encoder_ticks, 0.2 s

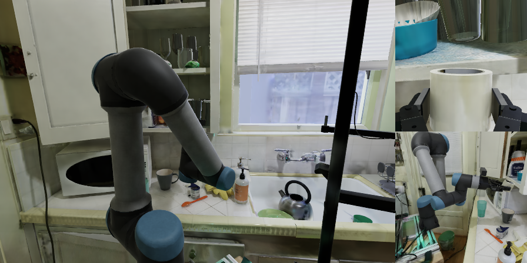R joints -257 -88 143 -222 -47 -1, 395 -357 347, 83 -54 -15, -55 -82 -13, 54. Camera -412 160 573, 81 -55 -22, -56 -83 -2
-874,1042,3670,-482,1518,2042,54

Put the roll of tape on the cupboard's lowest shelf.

-911,1131,3580,-706,1659,2145,14
